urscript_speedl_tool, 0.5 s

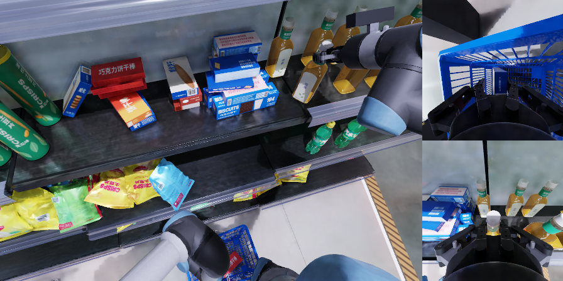R 308 402 529, -21 64 74, 96 0 28, 25. L -46 1492 64, 1 88 -48, -27 46 84, 50. Camera 1631, 0 85 53, 100 0 0

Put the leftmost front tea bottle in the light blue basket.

speedl(in_tool([-0.004, -0.001, -0.073, 0.00, 0.00, 0.00]), a=5) # right
rq_move(254) # right
speedl(in_tool([0.018, -0.028, -0.091, 0.00, 0.00, 0.00]), a=5) # left
rq_move(98) # left
